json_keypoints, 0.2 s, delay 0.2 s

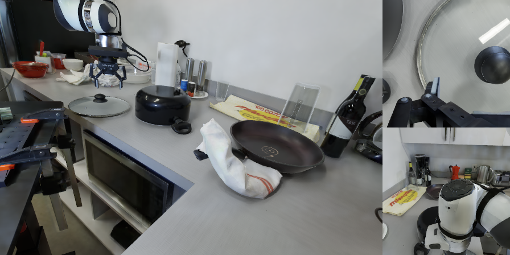R 351 371 82, -1 -8 -100, -99 12 1, 88. Camera 301 -519 342, 43 79 -43, 90 -42 13
{"arm": {"points": [352.3, 381.2, 201.9, 404.1, 365.1, 82.0, 296.9, 377.6, 82.6]}}

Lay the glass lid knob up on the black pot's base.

{"arm": {"points": [324.0, 370.4, 200.5, 376.8, 359.4, 80.5, 270.4, 377.5, 80.5]}}
